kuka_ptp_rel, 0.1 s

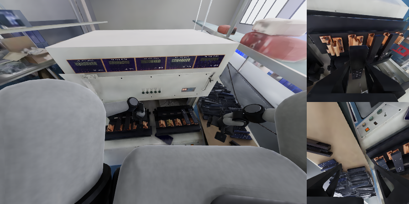R joints -35 93 -63 -120 -55 -20 -42, 338 -351 179, 11 -9 -99, 52 86 -2, 88. L joints -38 50 -64 -108 -69 -27 -78, 437 187 141, 19 35 -92, -14 93 33, 35. Torso joints 680. Base. Camera 65 60 715, 70 0 -72, 1 -100 0

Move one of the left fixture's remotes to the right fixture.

R: GRIP(90.0)
L: PTP_REL {A1 0.00, A2 -3.38, A3 0.00, A4 0.07, A5 0.57, A6 0.98, A7 -2.08}
L: GRIP(23.0)
